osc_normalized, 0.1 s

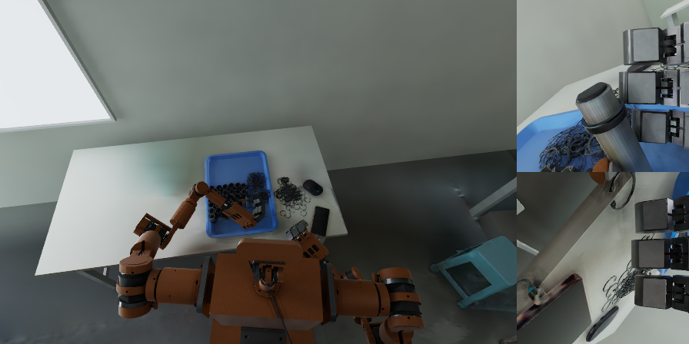R 361 -157 7, 54 -3 -84, -84 9 -54, 42, tips -132 -54 130, -142 -102 129, -119 -129 127, -96 -154 115. L 540 106 66, 98 -18 -11, -15 -97 20, 25, tips -135 63 126, -131 103 123, -96 118 121, -72 142 109. Camera -166 12 1399, 56 4 -83, 6 -100 0

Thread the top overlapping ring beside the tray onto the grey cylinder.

[-0.003, 0.000, -0.009, 0.004, 0.030, 0.001, 0.28, 0.000, 0.000, 0.000, 0.000, 0.000, 0.000, 0.000, 0.000, 0.000, 0.000, 0.000, 0.000, 0.000, 0.000, 0.000, 0.000, 0.000, 0.000, 0.60, 0.000, 0.000, 0.000, 0.000, 0.000, 0.000, 0.000, 0.000, 0.000, 0.000, 0.000, 0.000]
